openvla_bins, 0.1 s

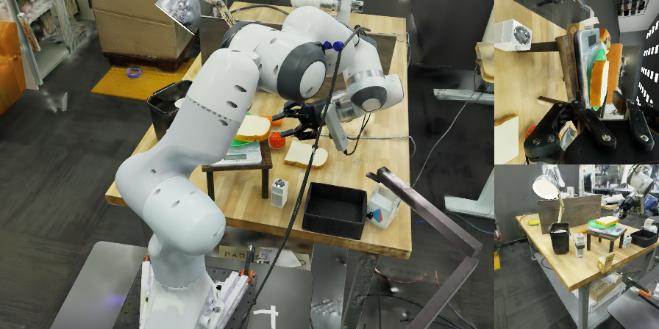R 93 -110 1346, -90 27 35, -43 -74 -52, 56. Camera 1017, 0 -75 -66

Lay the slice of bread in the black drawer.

125 128 127 126 125 126 161
